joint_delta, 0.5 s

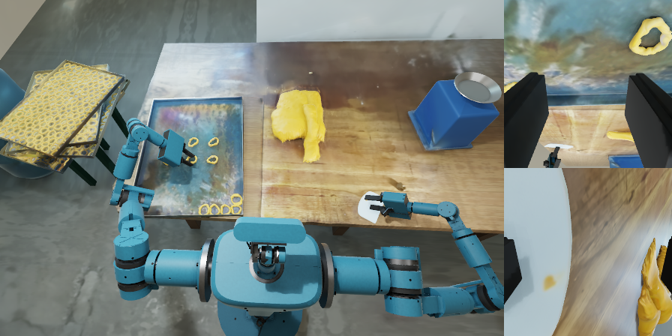R joints 105 -27 71 99 111 -59 26, 373 -479 47, 34 75 -57, 22 53 82, 72. L joints -135 -65 110 -100 -75 109 -138, 513 346 138, 2 -56 -83, 100 2 1, 39. Camera -148 23 1215, 50 3 -86, 4 -100 -1

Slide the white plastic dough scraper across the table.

R389526555544524532461501 L500500500500500500500501
